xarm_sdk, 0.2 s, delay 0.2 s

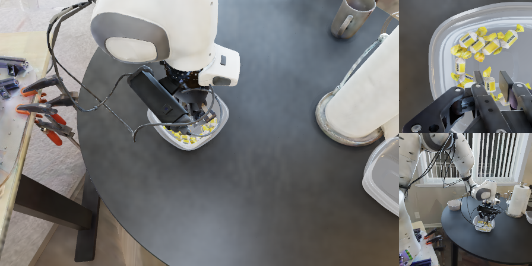R 568 -57 54, 1 0 -100, -58 82 0, 26. Camera 560 -374 587, 4 46 -89, 100 -7 1
arm.set_servo_cartesian([567.8, -56.8, 53.5, -179.7, 0.2, -144.9])
arm.set_gripper_position(250)

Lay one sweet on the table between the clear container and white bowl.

arm.set_servo_cartesian([570.6, -55.5, 32.9, -179.7, 0.2, -144.5])
arm.set_gripper_position(242)
